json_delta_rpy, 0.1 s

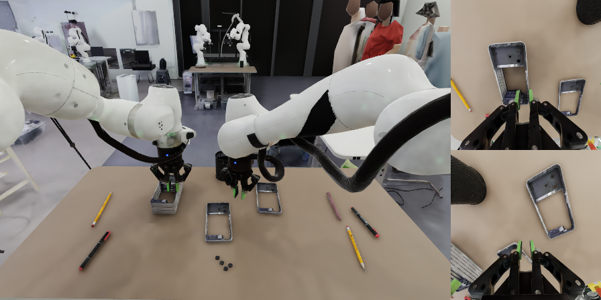R 600 -49 50, 1 -1 -100, -44 -90 1, 19. L 604 179 75, 1 2 -100, 1 -100 -2, 18. Camera -104 -9 585, 89 1 -46, 1 -100 0

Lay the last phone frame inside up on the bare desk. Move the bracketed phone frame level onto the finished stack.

{"right": {"position": {"x": 8.5, "y": -23.4, "z": -0.5}, "rotation": {"roll": 0.1, "pitch": -0.3, "yaw": 3.8}, "grip": 0.22}, "left": {"position": {"x": -13.7, "y": -20.4, "z": -4.5}, "rotation": {"roll": -0.4, "pitch": 0.0, "yaw": 0.6}}}
